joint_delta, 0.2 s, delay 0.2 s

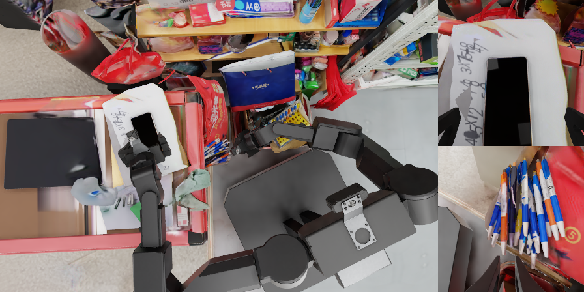R joints -32 4 59 -74 -21 39 46, 348 152 307, 4 63 -78, 99 5 10, 14. L joints 62 -77 -59 103 86 16 -51, 482 421 625, 68 -12 -72, -13 -99 4, 99. Camera 289 255 1654, 7 -4 -100, -43 -90 0

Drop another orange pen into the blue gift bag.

R511486521565543493435499 L500500500500500500500501
